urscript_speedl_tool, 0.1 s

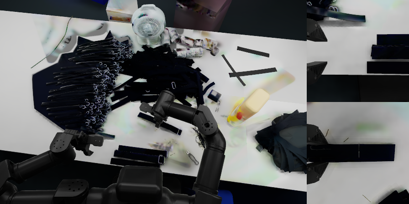R 49 1236 373, 0 100 -1, 42 1 91, 35. L -354 1156 194, 1 100 0, -14 0 -99, 42. Camera 1267, 1 92 39, 100 -1 0

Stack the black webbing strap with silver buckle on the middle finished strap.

speedl(in_tool([-0.006, -0.062, -0.169, 0.02, -0.02, 0.01]), a=5) # right
rq_move(255) # right
speedl(in_tool([0.000, 0.000, 0.000, 0.00, 0.00, 0.00]), a=5) # left
rq_move(156) # left
